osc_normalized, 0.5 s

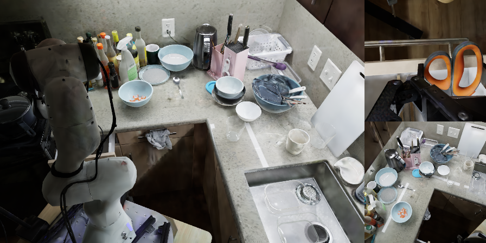R 244 352 -4, -40 -3 -92, -44 88 16, 73. Camera -285 -382 1015, 64 24 -73, 35 -94 0

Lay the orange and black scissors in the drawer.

[0.172, 0.100, -0.258, 0.109, -0.317, 0.010, 0.26]
